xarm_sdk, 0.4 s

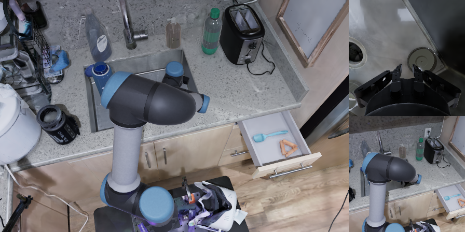R 502 -211 51, 0 1 -100, -64 -77 0, 33. Camera -204 -2 1251, 47 -14 -87, -28 -96 0
arm.set_servo_cartesian([502.3, -211.0, 51.1, -179.8, 0.5, -39.9])
arm.set_gripper_position(325)

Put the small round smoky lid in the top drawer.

arm.set_servo_cartesian([507.3, -215.1, 32.8, -179.7, 0.4, -40.0])
arm.set_gripper_position(321)
